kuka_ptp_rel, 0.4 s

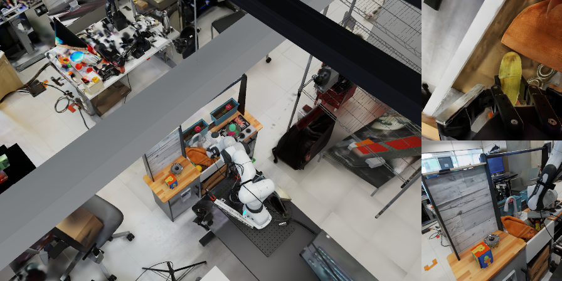R joints -15 77 -2 -77 -8 156 46, 626 -209 107, -1 -9 -100, 82 57 -6, 33. Camera -612 942 3153, 39 -34 -86, -64 -76 1

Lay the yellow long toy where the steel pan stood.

PTP_REL {A1 0.59, A2 -4.02, A3 -0.15, A4 -3.97, A5 0.20, A6 -0.06, A7 0.18}
GRIP(0.0)
